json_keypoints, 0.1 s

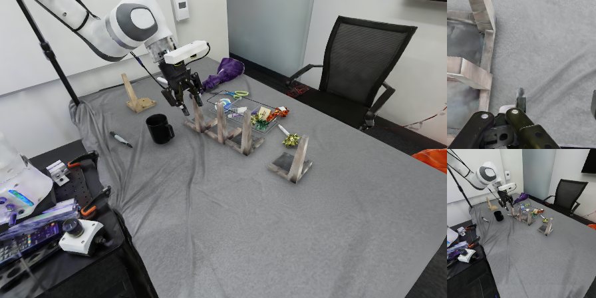R 540 -121 209, 12 -43 -89, -96 -27 0, 62. Camera 263 -713 611, 40 62 -68, 81 -59 -6
{"arm": {"points": [525.3, -69.8, 316.3, 579.0, -110.1, 208.8, 500.6, -132.5, 208.9]}}

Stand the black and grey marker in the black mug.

{"arm": {"points": [467.4, 17.8, 308.1, 524.7, -29.5, 205.3, 445.9, -51.2, 203.9]}}
